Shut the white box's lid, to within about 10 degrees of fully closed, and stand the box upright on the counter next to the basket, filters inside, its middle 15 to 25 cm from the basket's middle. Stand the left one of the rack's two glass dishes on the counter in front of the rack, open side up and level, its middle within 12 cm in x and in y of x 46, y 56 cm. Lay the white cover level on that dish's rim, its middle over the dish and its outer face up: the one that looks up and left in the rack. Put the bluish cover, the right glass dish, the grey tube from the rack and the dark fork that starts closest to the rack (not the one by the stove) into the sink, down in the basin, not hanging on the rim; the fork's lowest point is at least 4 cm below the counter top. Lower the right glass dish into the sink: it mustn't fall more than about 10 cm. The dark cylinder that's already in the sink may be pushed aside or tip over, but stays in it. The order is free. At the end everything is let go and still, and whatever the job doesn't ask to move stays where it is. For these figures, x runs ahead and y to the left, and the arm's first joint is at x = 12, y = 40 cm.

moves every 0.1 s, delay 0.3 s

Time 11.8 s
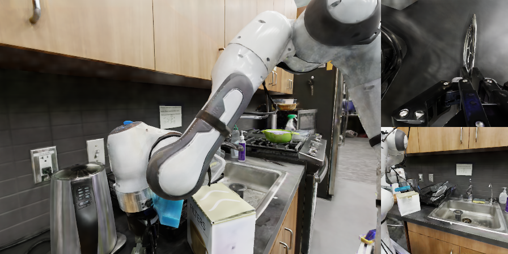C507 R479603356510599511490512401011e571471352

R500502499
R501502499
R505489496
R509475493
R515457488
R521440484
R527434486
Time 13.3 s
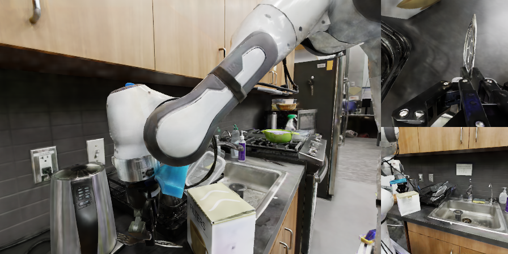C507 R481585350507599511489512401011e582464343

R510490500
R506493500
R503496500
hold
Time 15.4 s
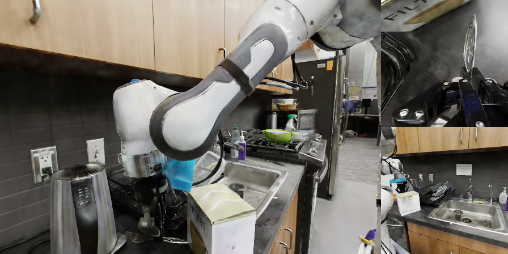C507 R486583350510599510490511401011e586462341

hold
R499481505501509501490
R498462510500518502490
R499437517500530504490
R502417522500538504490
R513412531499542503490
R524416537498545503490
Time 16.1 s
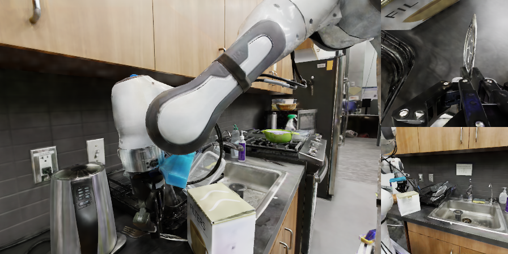C507 R483579351508599509481510402011e587462341

R540434548496544502490
R553450555495543501490
R563467560493540500490
R568478560492538499490
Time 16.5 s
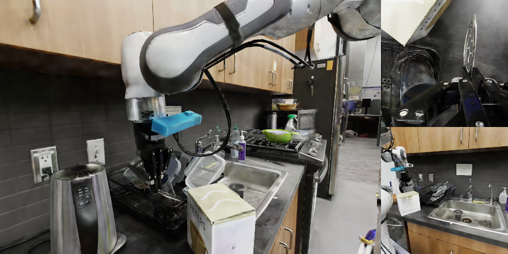C507 R484555361506600504444507418011e594459336

R572489558492535499490
R573495555492533499490
R573499552492531499490
R573501551492530499490
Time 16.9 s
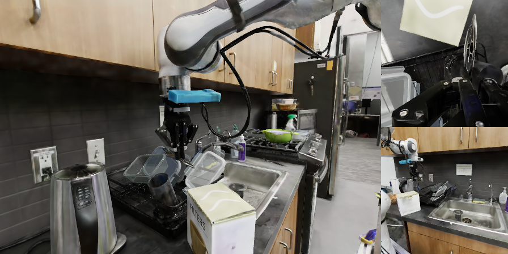C507 R499543382505600496416501445011e603458333

R572503550492529499490
R571504549491528499490
R569505549491527499490
R567505549491527500490
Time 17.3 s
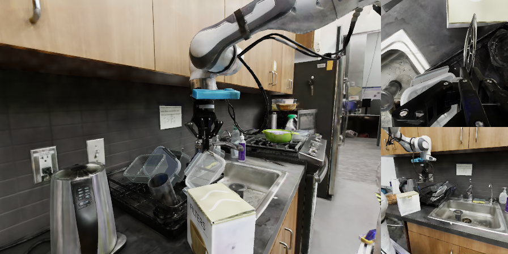C507 R519543403503599488404499473011e607457334

R564507551490527500490
R561507552489527500490
R559508555489526499490
R557509558489526499490
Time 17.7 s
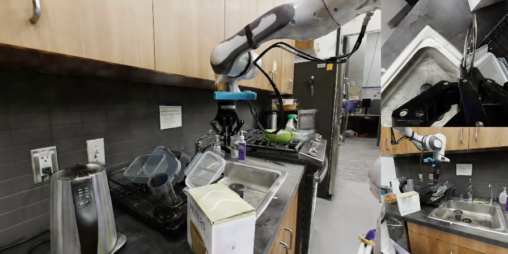C507 R541544422498598481400498499011e609457337

R555512560489525499490
R554515561489525499490
R552521561490524499490
R551525562490523499490
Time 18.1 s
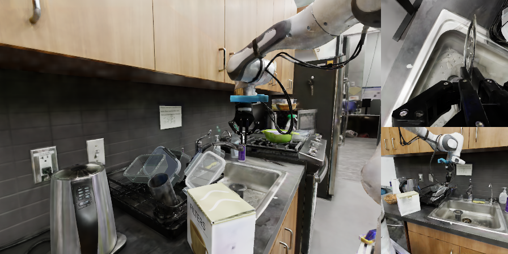C507 R558547437494597476402499521011e609458345

R547533561491522499490
R545538561491521499490
R539549557492518498490
R535556555492515497490
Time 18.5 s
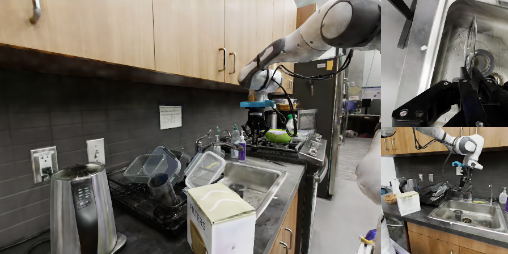C507 R579554459487595472411502546011e607463362

R525566549494511497490
R518574545496508496490
R513580542498506496490
R510582540499505496490
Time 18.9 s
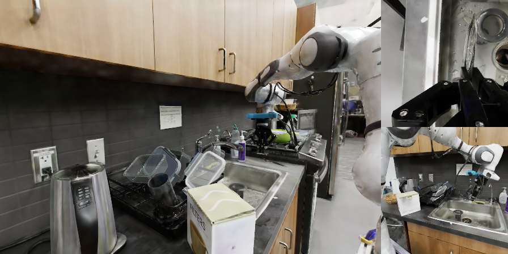C507 R593569475485594469420507559011e607473380

R509582537500504496490
R509580535500503497490
R506576528501503497490
R504572522501503498490
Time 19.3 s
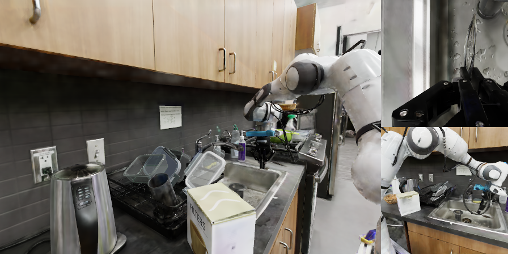C507 R598594486488594468422511562011e606487395

R501562515
R500554511
R499540508
R498530507
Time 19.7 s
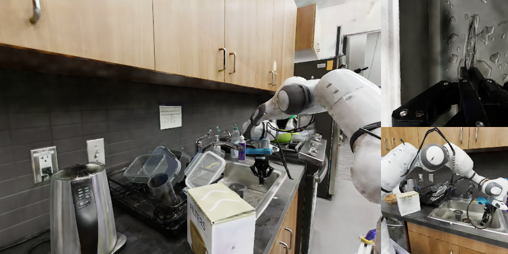C507 R600618492491594468423514563011e605501405

R497516506
R497506505
R497500504
R497499503
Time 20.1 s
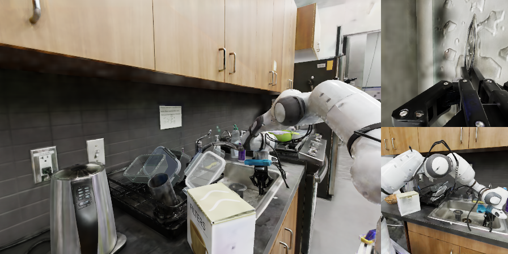C507 R601631493492594468424515563011e605510409

R498500502500502502519
R498500501500502502519
R498500501500502502519
R499500500500501501510
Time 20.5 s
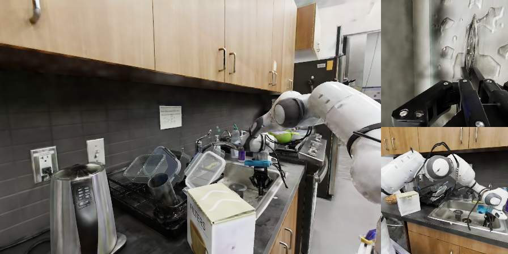C507 R600632494492595469424514563011e605511410

hold
hold
hold
hold
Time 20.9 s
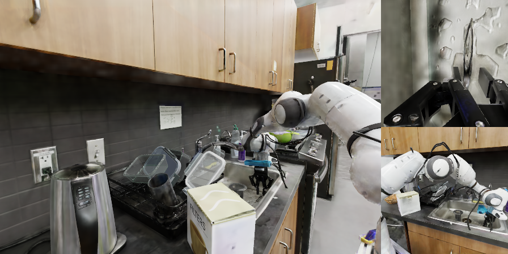C507 R600632495489594469424513564030e606511410

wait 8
R500481500
R500462500
R496437495499501501540
R492417487498502502540
R486409471498504504540
R481410456497505506540
R479427431496505508537
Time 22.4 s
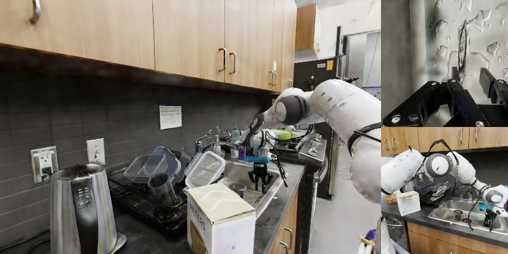C507 R599624497488595470425511565038e606507408

R479443412495505509528
R482460397494505509519
R484471390495505509510
R485479389496505509500
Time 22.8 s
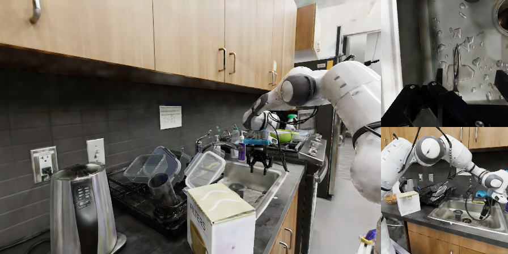C507 R594600491482594471427507568073e606491399

R485484389498505509500
R482487391499503508500
R479489393499502508500
R472492397500501507500
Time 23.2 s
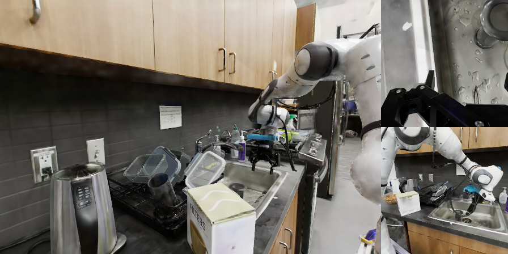C507 R589592465472590465431506572088e608474383

R467494400501501507500
R461498405501500505500
R458501409501499505500
R453504415502498503500
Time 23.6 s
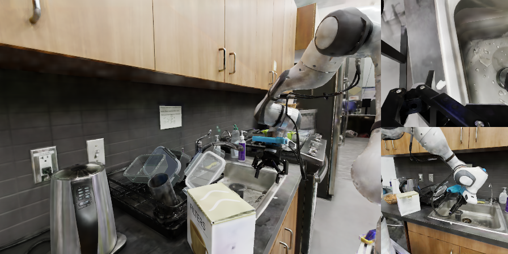C507 R582591437464585463433504574088e610464365

R451506419502498502500
R449508423502498502500
R448509426501498501500
R452509432
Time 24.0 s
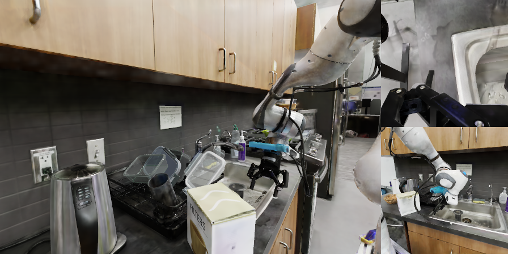C507 R568592413460583460432502573088e610459350

R456509438501498500500
R465507450
R473505459
R486502475
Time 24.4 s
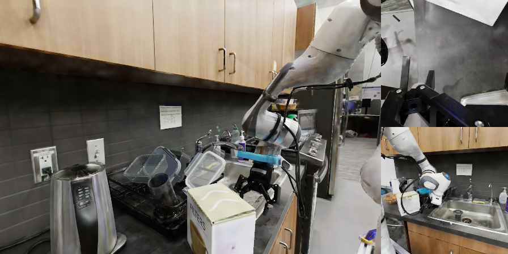C507 R550596391460582458430502571088e609458341

R495500486
R501498494
R503497497
R503496497
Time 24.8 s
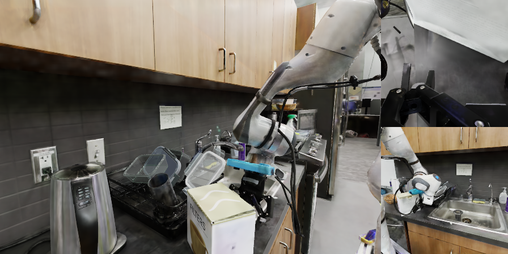C507 R541598380461582457428502570088e607457338

R503496497
R502497497
R502497497
R501498498
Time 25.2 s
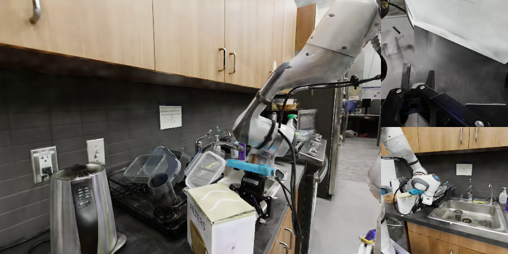C507 R541598380461582458429502570088e607457337

hold
hold
hold
R499502500
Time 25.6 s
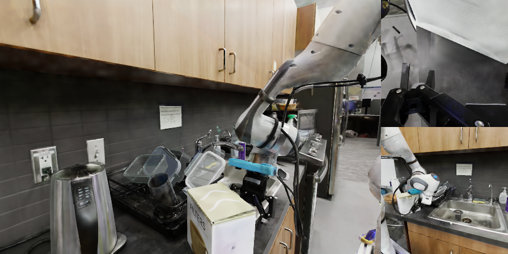C507 R542597379460582459429501571088e609457335

R499502500
R499502501
R499502501
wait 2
R494502495499499501500
R488503489
R485503485
R486502484
R487502483
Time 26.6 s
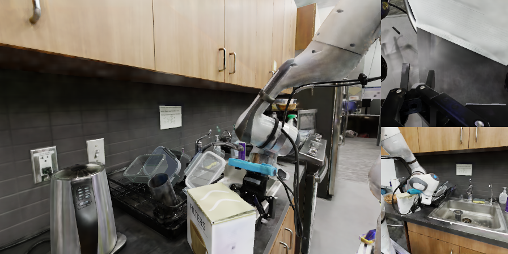C507 R541597378460582459429501571088e609457335

R487501483
R485500480
R482499476
R479499472500500500500
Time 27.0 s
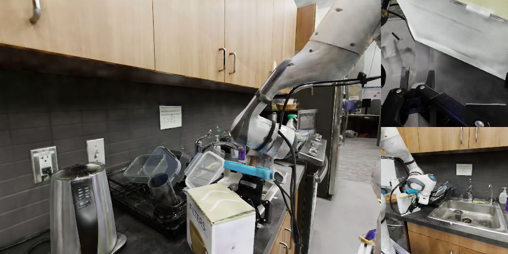C507 R536598374460582459429501570088e608457334

R477498470
R473498468500500500500
R470497467
R467497467499501500500
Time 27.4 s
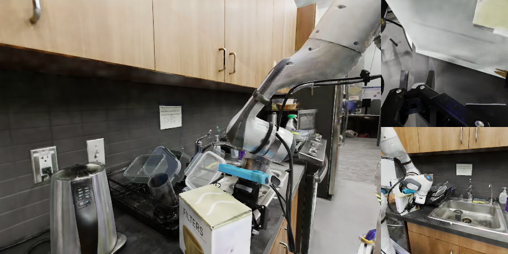C507 R531599368459582459430500571088e607457333

R464497467
R460497468
R457498468499500501500
R457499471
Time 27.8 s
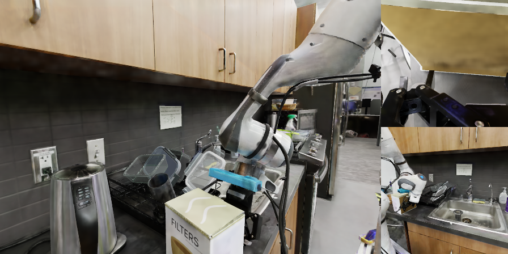C507 R523599359459582461431500572088e606457331

R459499472
R469499481
R478499489
R485499495
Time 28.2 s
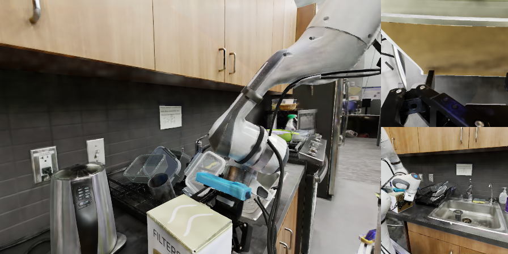C507 R514598350459583462432499573088e604458331

R489499498
R490498498
R491498498
R493498498
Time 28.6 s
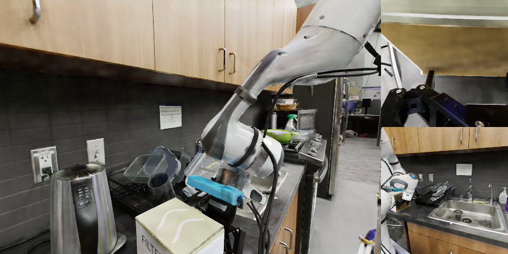C507 R509599347459583461432500573088e601458332

R496498498
R498499498
hold
hold
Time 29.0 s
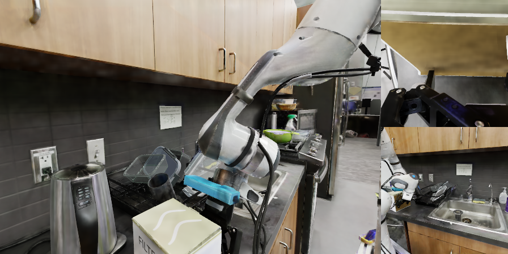C507 R507598347458582461432500573088e600458334

R501499499
R502499499
R502499499
R502499499
R502499499
R502499499
R502499499
R513486509501498501500
R525474520503496502500
R536466528512486506500
R545463534520478509500
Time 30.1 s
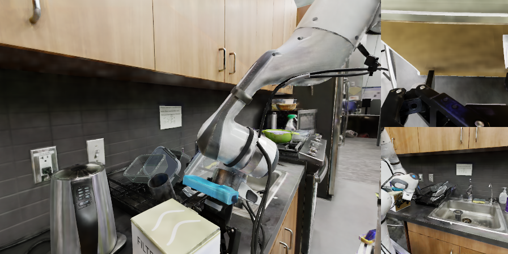C507 R507598347458582460432500573088e600458333

R540466531526471510500
R532469528528468510500
R519473526528465509500
R510476527528464508500
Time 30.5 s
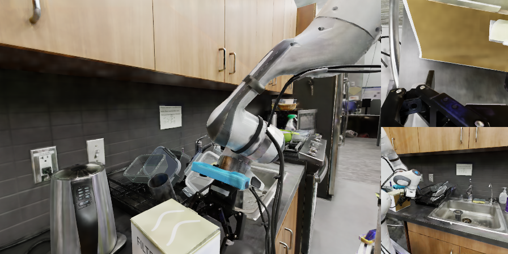C507 R512590353458582461421488561088e608458327

R502478529527464507500
R495478531526463507500
R489477533526463507500
R486477534526462506500
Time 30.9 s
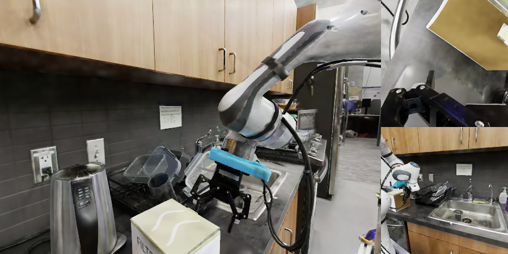C507 R515582357460586469409469529088e618458319

R484478534526462506500
R482479534526462506500
R480480534526462506500
R478481534527462506500
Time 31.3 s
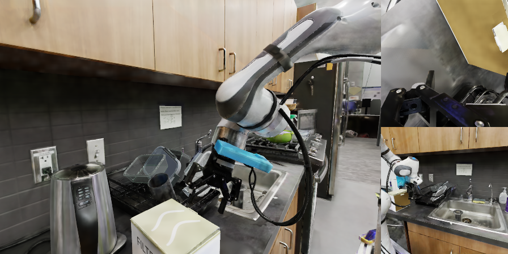C507 R512575363463590477410459483088e619459317

R476483533527462506500
R474483531527462505500
R472484529527461505500
R471484528527461504500
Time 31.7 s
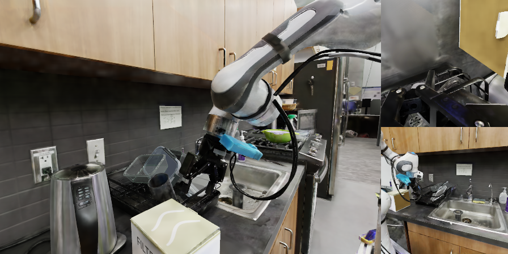C507 R506567370464592486432464436088e619459318

R470485526527461504500
R469486524527461503500
R469487521527462503500
R468488519527462502500
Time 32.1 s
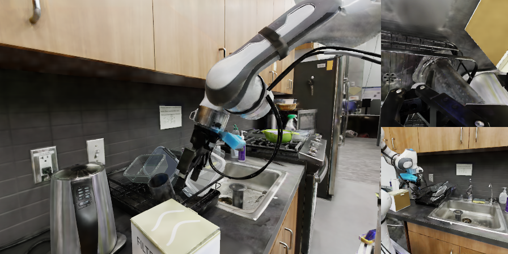C507 R499562374463593495466481408088e617458321

R471490517524468502500
R474491516520472502500
R481494515514482502500
R487497515509490501500
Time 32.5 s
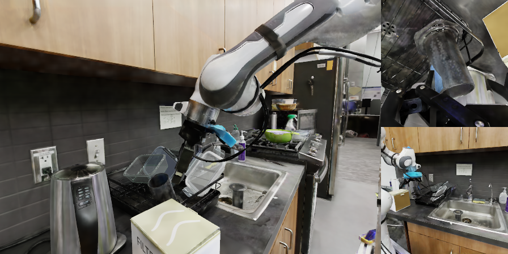C507 R492557377462592503504504400088e615458323

R491498515506495501500
R493499514505498502500
R494499514505499502500
R494499513504499502500
